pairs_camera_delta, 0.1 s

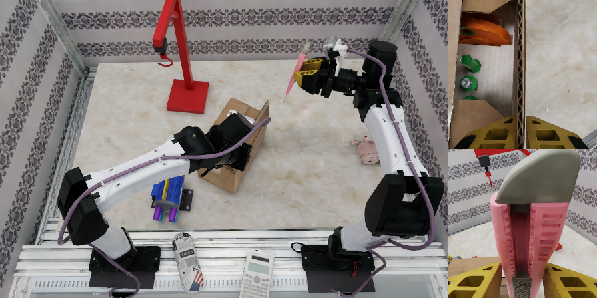R 194 -197 801, -89 -29 34, 44 -70 56, 29. L 46 10 858, 39 2 92, 87 33 -37, 3. Camera 956, -2 -49 -87

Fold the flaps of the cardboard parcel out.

R: position x=+0 y=+0 z=+0 rotation rx=-0.2 ry=+0.0 rz=+0.0 grip=-29 | L: position x=-8 y=-2 z=-4 rotation rx=+2.3 ry=+5.7 rz=+13.4 grip=-3
